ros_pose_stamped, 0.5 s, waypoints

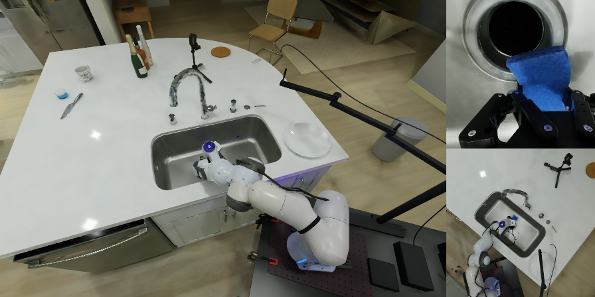R 440 605 -234, 33 13 -94, -36 93 0, 55. Camera -308 298 978, 58 17 -80, 27 -96 0
pose: {position: {x: 0.4401, y: 0.6049, z: -0.2343}, orientation: {x: -0.181, y: 0.967, z: 0.034, w: 0.175}}
gripper: {position: 0.0553}

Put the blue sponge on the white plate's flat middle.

pose: {position: {x: 0.4333, y: 0.5872, z: -0.0393}, orientation: {x: -0.184, y: 0.966, z: 0.032, w: 0.178}}
gripper: {position: 0.0151}
